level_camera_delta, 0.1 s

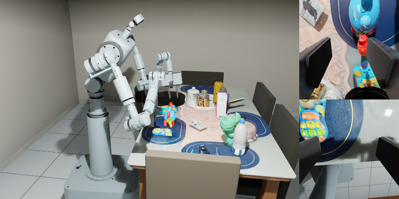R 21 721 1546, 3 100 -6, -21 -6 -98, 80. L 179 651 1855, 16 98 -10, -97 18 19, 48. Base. Camera 853, 0 34 94, 100 0 0

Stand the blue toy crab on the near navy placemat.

R500500500500500500499 L514492512501500501499 B500500500
